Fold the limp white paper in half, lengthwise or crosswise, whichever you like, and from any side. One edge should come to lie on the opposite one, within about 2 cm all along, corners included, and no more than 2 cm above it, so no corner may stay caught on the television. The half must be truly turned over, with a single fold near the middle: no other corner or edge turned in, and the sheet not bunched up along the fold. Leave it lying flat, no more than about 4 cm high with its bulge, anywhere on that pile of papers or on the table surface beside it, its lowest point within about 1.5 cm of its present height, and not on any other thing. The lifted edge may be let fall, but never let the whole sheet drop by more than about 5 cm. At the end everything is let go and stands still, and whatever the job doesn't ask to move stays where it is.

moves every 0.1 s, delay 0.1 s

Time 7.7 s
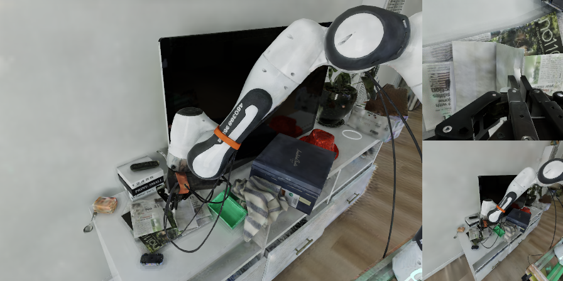C532 R474660396480598493409479465009e573524379

R541497495495499509491
R541501497495499510491
R537503497495499510491
R533505496495499510491
R525505494496499507491
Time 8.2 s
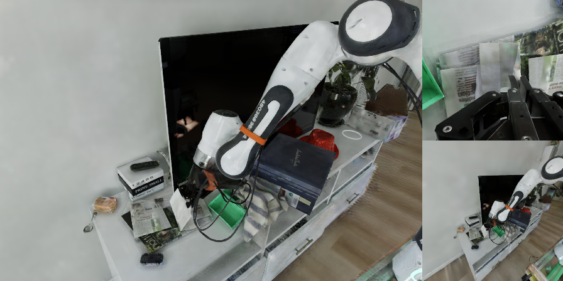C532 R486661399467594488413465466008e585522388

R519506492497499505491
R514506491498499503491
R511505490499498502491
R510504490
R510504491
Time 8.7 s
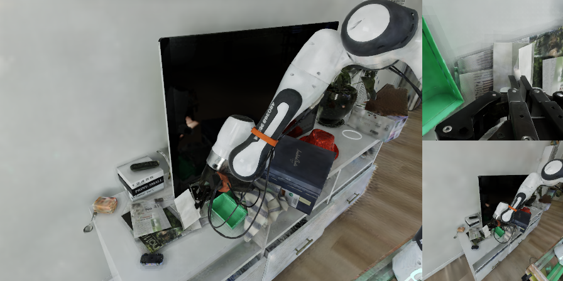C532 R493665401462591486415459467008e591524394

R511504492499499501491
R511504493
R512504494
R510502493
R508500492
